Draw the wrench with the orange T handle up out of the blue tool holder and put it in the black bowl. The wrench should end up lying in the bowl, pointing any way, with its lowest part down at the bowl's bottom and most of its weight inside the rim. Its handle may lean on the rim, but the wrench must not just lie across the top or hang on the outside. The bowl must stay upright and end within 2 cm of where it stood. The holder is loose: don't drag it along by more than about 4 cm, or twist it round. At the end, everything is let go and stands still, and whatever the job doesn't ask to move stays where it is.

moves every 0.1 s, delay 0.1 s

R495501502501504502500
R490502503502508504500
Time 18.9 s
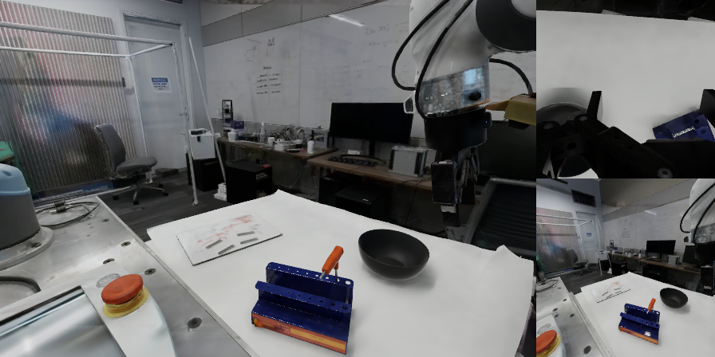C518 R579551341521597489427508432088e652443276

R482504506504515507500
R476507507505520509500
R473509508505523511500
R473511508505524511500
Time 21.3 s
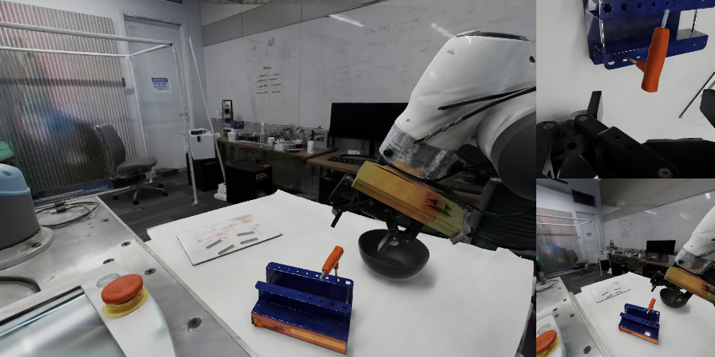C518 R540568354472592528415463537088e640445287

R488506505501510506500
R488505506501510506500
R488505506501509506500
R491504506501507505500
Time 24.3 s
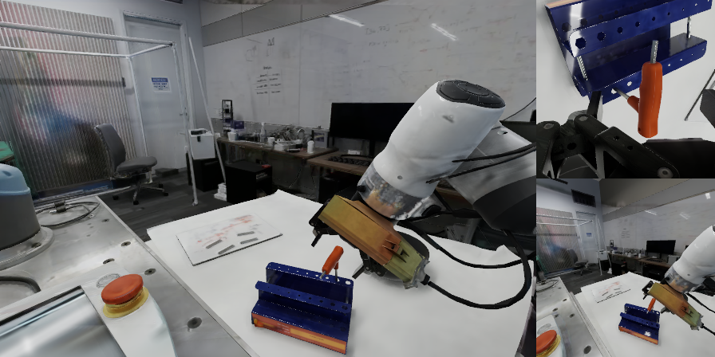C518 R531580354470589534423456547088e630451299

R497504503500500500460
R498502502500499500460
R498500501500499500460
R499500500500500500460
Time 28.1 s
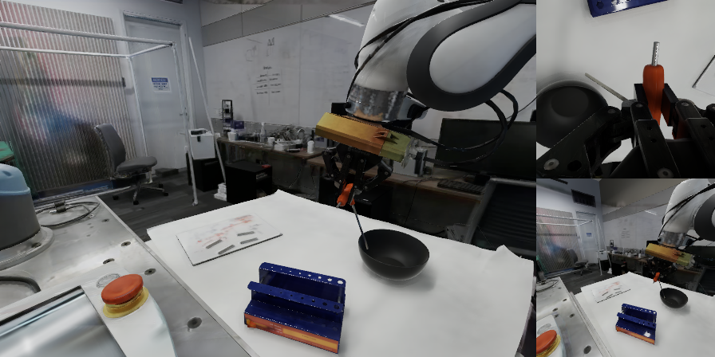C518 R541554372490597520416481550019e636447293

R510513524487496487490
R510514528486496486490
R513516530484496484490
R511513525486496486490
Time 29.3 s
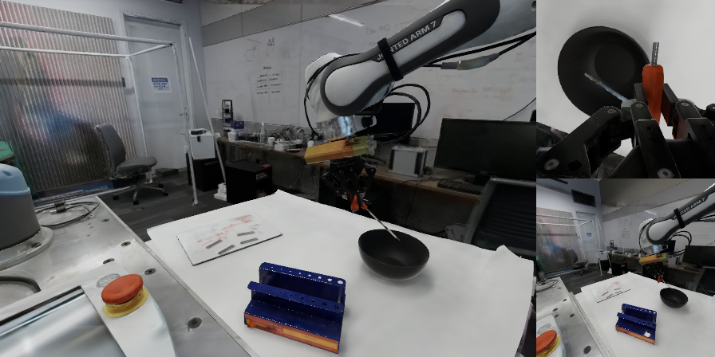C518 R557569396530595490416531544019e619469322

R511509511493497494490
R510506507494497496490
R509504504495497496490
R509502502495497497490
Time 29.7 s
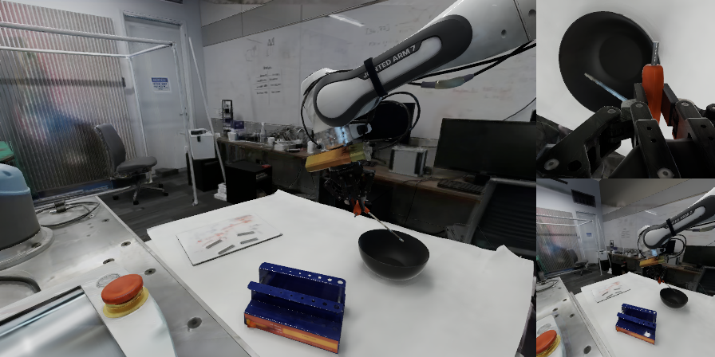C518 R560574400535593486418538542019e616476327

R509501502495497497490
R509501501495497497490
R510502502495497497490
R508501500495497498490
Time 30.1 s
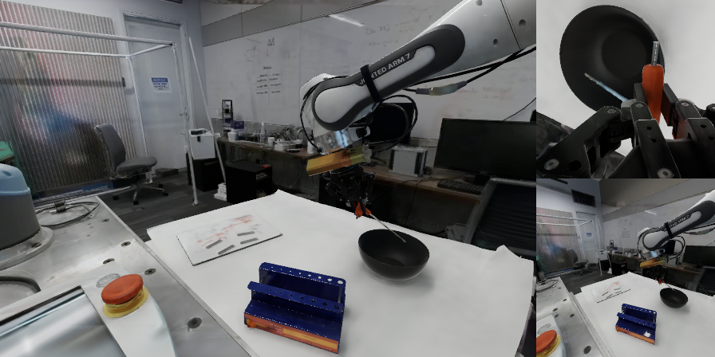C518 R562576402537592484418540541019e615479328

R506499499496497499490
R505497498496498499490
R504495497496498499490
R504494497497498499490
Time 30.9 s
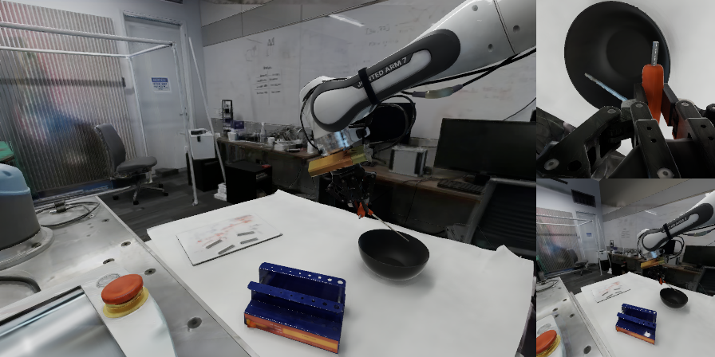C518 R563576402539590483418543539019e614480329

hold
hold
hold
hold
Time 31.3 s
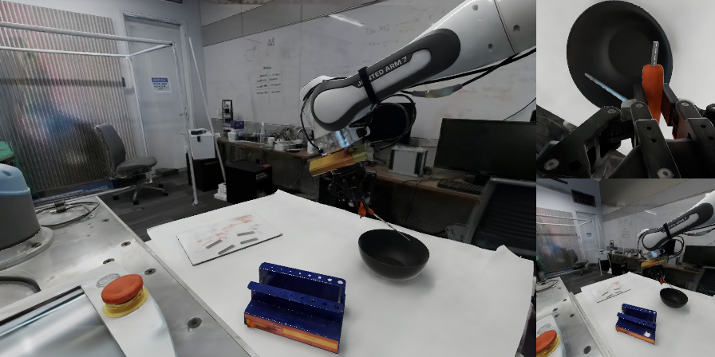C518 R564575402539590482418543538019e614480329

R499500498
R499500498
hold
hold
hold
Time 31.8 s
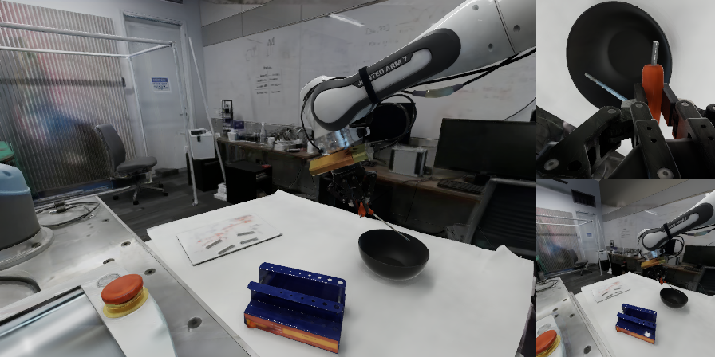C518 R563575402539590482418543538019e615480329

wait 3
R503513499
R504523499501500501490
R504525499
R505528500
R505525500502501502490
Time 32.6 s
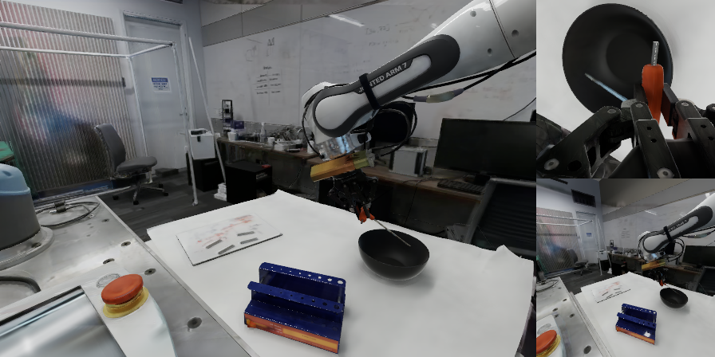C518 R564580401539590481418543537019e615481330

R505523500502501502490
R505519500502501502490
R503514500
R502512500502501502490
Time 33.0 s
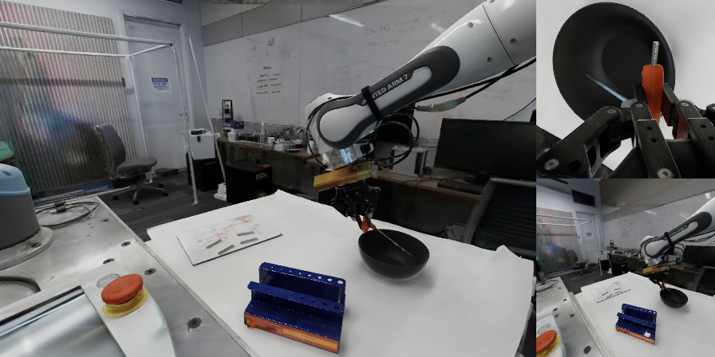C518 R566586401538591481417542537019e616481331

R502511500503501502490
R502511499503501502490
R503511499
R504510498
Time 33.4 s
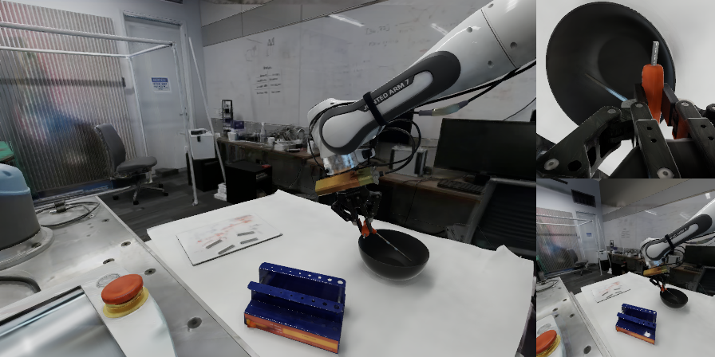C518 R567589400536591481417541537019e616481331

R503507499
R502503500
hold
hold
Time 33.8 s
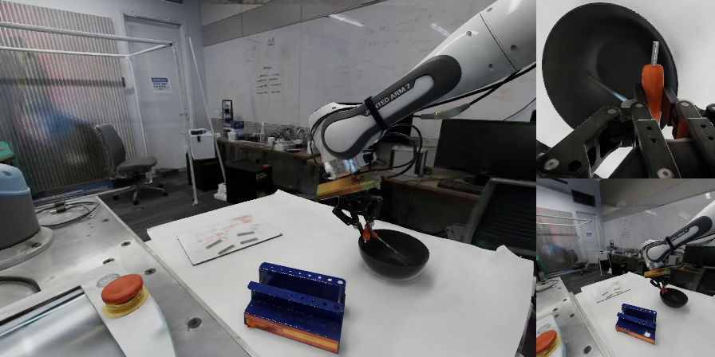C518 R567592400536591481417541537019e616481331

hold
R501500501503501501540
R502499500502501500540
R503498499502501500540
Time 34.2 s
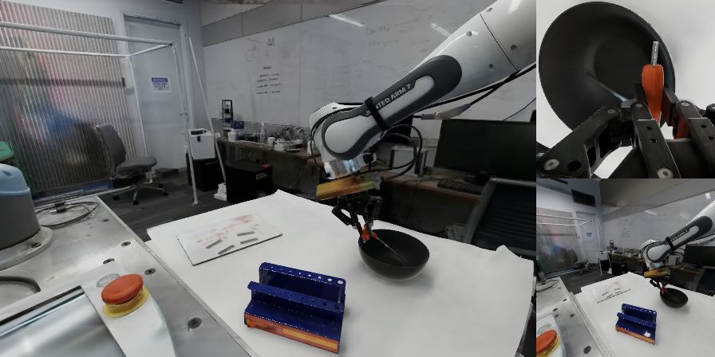C518 R567592400535592481416540538024e616481331

R502498499501500499537
R501498499501500500528
R500500500500500500519
R500501500500500500509
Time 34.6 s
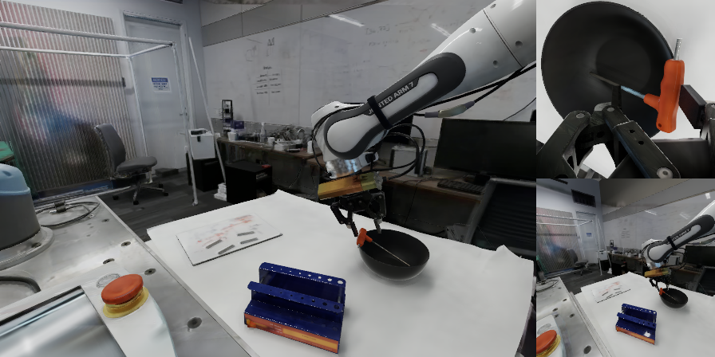C518 R568591400535592482417539539062e617479330

hold
hold
R498501500
R498501501
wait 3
R496490503500500500523
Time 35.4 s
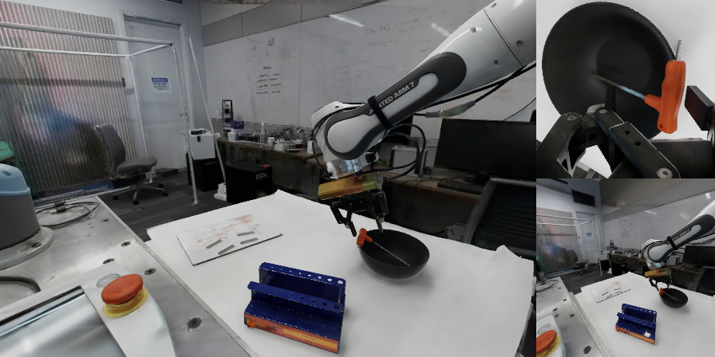C518 R568591400535592482417539539066e617479330

R493479504500500500523
R490461505500500500519
R491446504499500499510
R494439502
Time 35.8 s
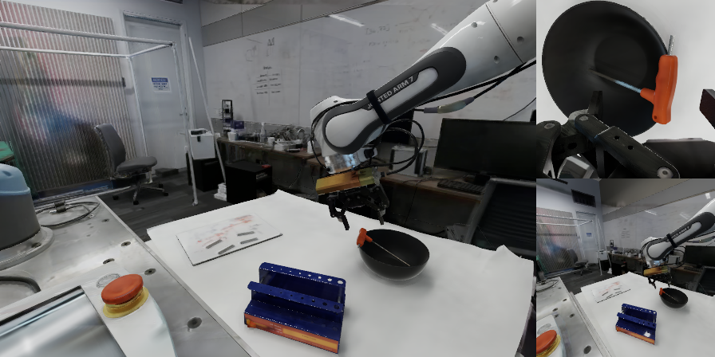C518 R566587401534592483416538540088e617478330

R497439501
R500458500
R502476500498498499500
R503491499497498499500
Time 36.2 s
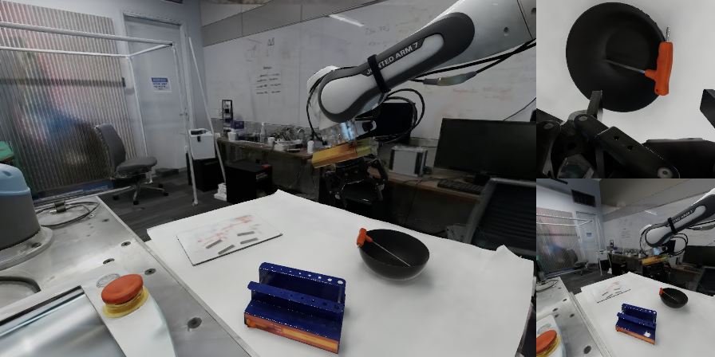C518 R563571402534593484417538541088e617475327

R504499499497497499500
R504499499497497499500
R504499499497497499500
R503499499497498499500
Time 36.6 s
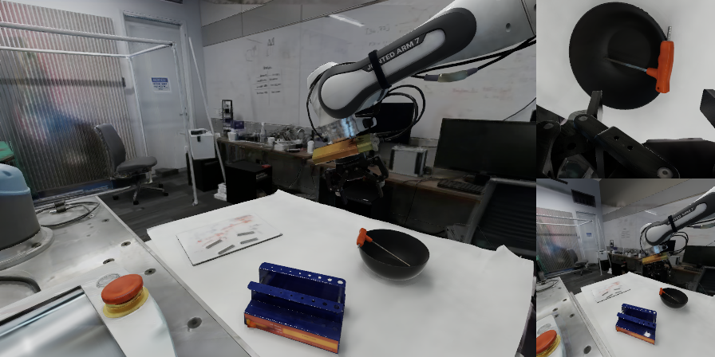C518 R564570402535592484417538540088e617475327

hold
hold
R498501502
R498501502
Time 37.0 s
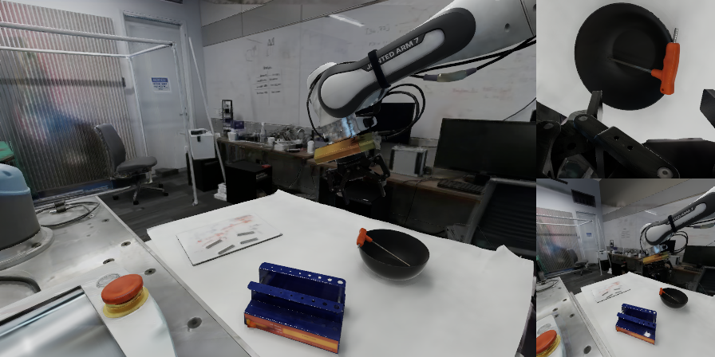C518 R565569401536592482417540538088e617475327

R499501501
hold
hold
hold
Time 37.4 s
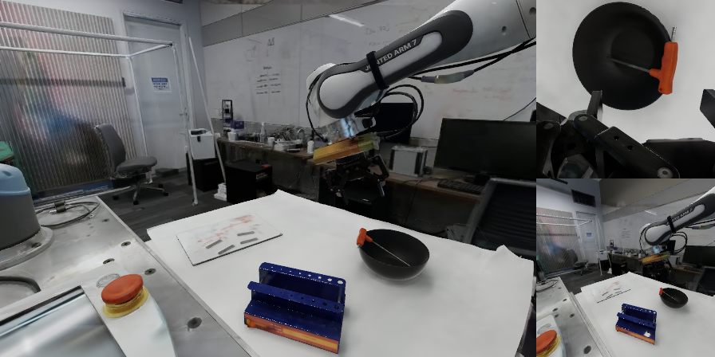C518 R564570402536592482417540538088e617476327

hold
hold
hold
hold
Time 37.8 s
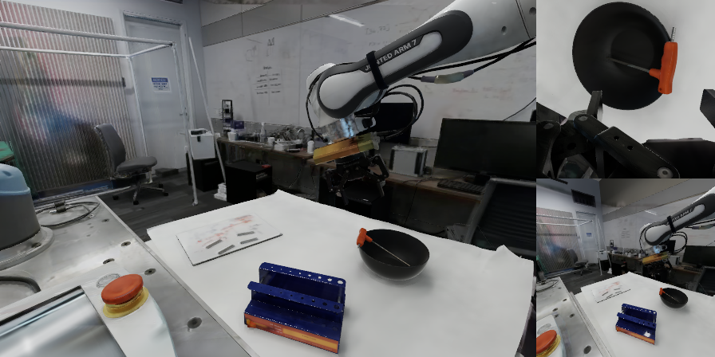C518 R564570402535592482417540538088e617476327

hold
hold
hold
hold
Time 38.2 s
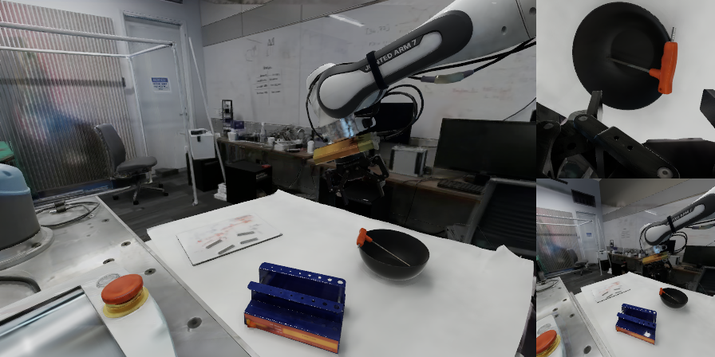C518 R564570402535592482417540538088e617476327

hold
hold
hold
hold
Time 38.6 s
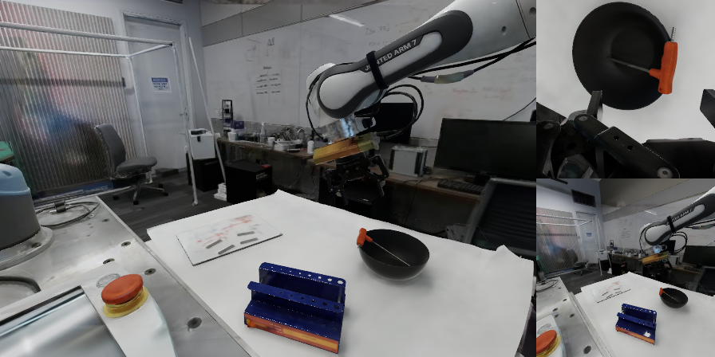C518 R564570402535592482417540538088e617476327

done
